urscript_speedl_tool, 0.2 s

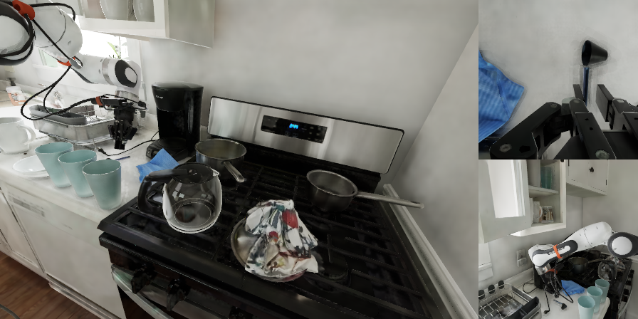R -456 359 745, -3 89 -46, -94 13 32, 22. Camera 423, 5 44 90, 99 -11 0

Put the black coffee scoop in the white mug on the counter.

speedl(in_tool([0.001, -0.002, 0.000, 0.00, 0.00, 0.00]), a=5)
rq_move(193)
